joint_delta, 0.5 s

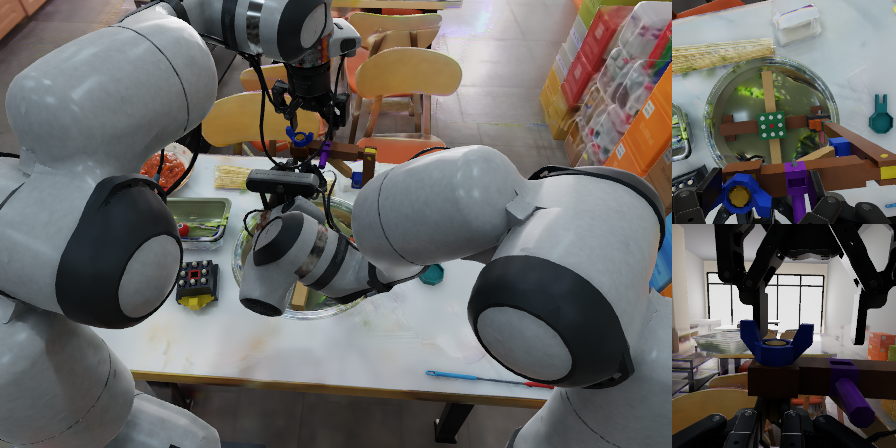R joints 27 11 27 -129 -119 108 141, 549 123 338, 100 -5 0, -5 -100 1, 15. L joints -15 1 -4 -100 1 105 -6, 560 98 395, 8 -1 -100, -23 -97 -1, 76. Camera -120 -2 952, 63 5 -78, 8 -100 0

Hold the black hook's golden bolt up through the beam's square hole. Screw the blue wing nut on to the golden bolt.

R492501497507500514501485 L501500500518498451331501
